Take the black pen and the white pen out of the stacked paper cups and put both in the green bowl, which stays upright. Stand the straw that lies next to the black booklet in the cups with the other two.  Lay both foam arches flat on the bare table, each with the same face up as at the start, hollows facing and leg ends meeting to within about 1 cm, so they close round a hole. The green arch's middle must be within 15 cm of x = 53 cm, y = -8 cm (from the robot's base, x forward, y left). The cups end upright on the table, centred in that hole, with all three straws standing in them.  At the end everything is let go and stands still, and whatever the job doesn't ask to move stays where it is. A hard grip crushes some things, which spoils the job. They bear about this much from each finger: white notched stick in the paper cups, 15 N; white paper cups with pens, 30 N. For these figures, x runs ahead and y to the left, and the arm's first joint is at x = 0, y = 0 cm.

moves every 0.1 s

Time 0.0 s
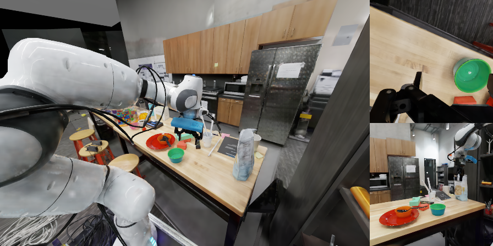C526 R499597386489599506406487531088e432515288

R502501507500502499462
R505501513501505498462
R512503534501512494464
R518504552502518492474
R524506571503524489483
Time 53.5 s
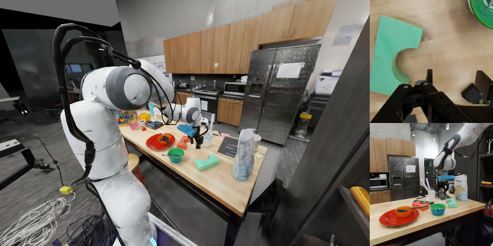C526 R510629425501600500436501577062e452512334

R465509576500473502500
R466510578499474502500
R465510579499474502500
R464510580500474502500
R468510574500476502500
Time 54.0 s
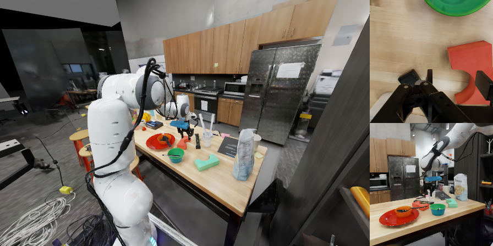C526 R494631451502600499415502552062e457517347

R472509568500478502500
R481508552500484502500
R488507540500488503500
R495506526500492503500
R499504516500495502500e504509514
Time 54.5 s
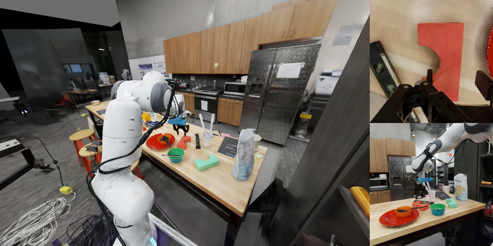C526 R487632466501600499408501538062e460523357

R500503510500496502500e501506509
R500502507500497502500
R498502506501498502500
R498502506501498502500
R498503505
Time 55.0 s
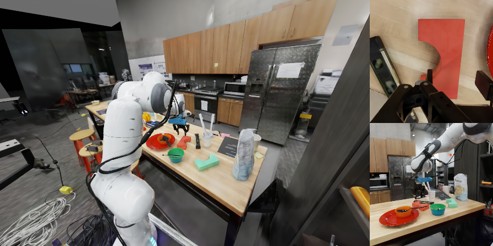C526 R487632467501600499407502536062e460524358

R499503504
R499502503
R500501502
hold
hold
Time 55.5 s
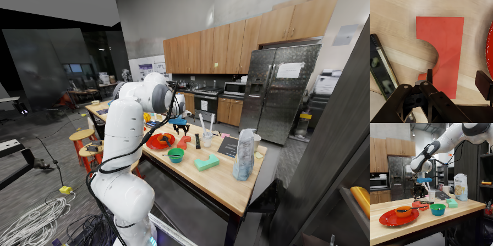C526 R487633468500600499406500535062e461525360

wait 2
R500506500
R500513500
R500527500
R500540501
R501545501
R501545500
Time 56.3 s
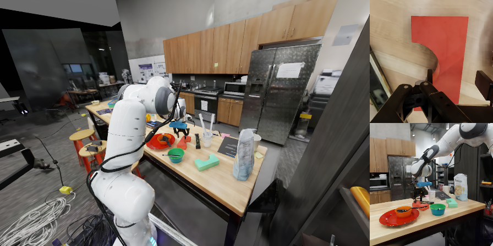C526 R486643468498600499406499535062e462527363

R502534500
R502523499
R502511499
R502504499
R502500499
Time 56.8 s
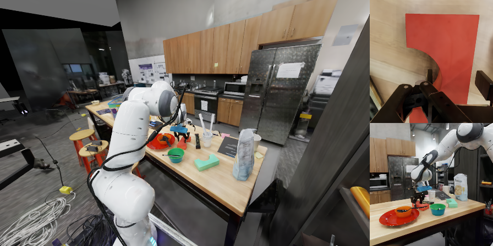C526 R486651468497600498406498535062e464530366

R502500499
R502500498
R502500498
R502500497
R500500497
R500499497
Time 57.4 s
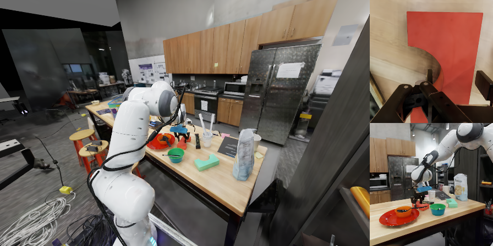C526 R487651469500600499406500535062e464530366

R499498497
R499497498
R500497498
R500498499
hold
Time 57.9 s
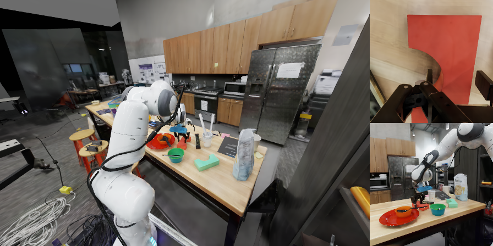C526 R487650468500600500406500535062e463529365

hold
hold
hold
R500501500500499501460
R500500501500499501460
R500500501500499501460
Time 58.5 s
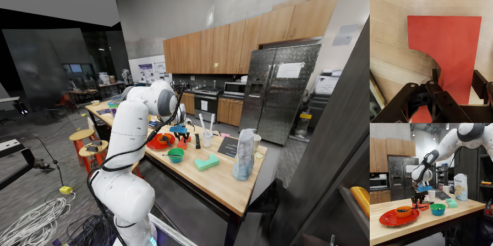C526 R487651468500600500406500535046e463529365

R500500501500499501460
R500500501500499501460
R500500501500499501468
R500494501500499501469
R500487501500499501469
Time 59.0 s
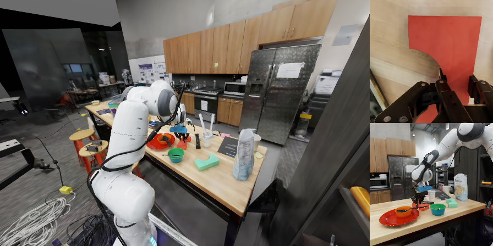C526 R487650468500600500406500535030e463529364

R503472497500502501469
R505458493499504501490
R517450474499515501490
R529447458499524501490
R540456441499533501490
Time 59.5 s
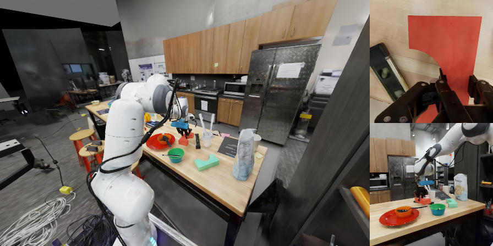C526 R494637463500600501412500548030e462524358

R546466429498538501490
R546486424498541501490
R544502424498542502490
R537515433499538502490
R532522444500534501490
